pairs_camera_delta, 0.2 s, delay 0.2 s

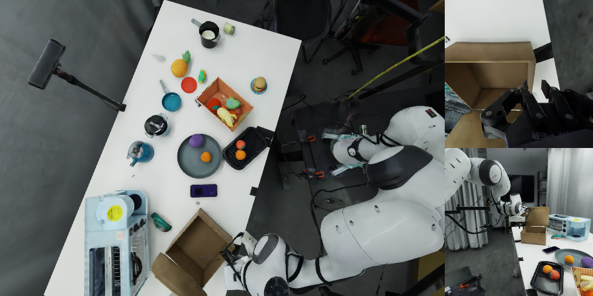R 35 494 687, -30 38 88, 74 68 -4, 34. Camera 886, 0 -10 -99

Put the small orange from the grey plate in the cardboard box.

position x=+4 y=-1 z=-1 rotation rx=+0.2 ry=+0.8 rz=-0.3 grip=-1
